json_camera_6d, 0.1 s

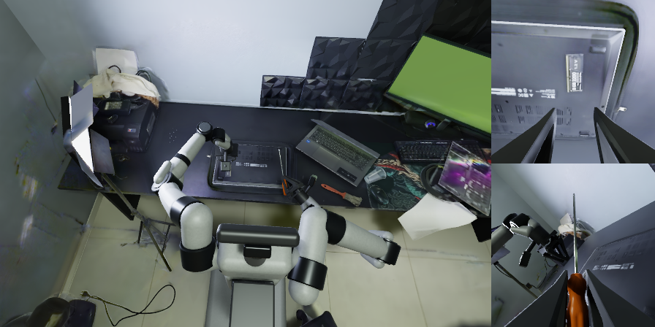R 173 65 1184, -65 -73 21, 45 -14 88, 19. L -86 -18 1256, -1 51 86, -100 -1 -1, 38. Camera 1191, 1 -52 -85
{"right": {"position": [0.173, 0.065, 1.184], "rotation": [0.618, -0.669, -0.414, 0.445, -0.136, 0.885], "gripper": 0.019}, "left": {"position": [-0.086, -0.018, 1.256], "rotation": [-0.002, 0.863, -0.505, -1.000, -0.007, -0.008], "gripper": 0.038}}

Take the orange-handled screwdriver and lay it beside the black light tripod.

{"right": {"position": [0.153, 0.073, 1.196], "rotation": [0.710, -0.609, -0.354, 0.338, -0.147, 0.930], "gripper": 0.000}, "left": {"position": [-0.086, -0.017, 1.256], "rotation": [-0.002, 0.863, -0.506, -1.000, -0.007, -0.008], "gripper": 0.039}}
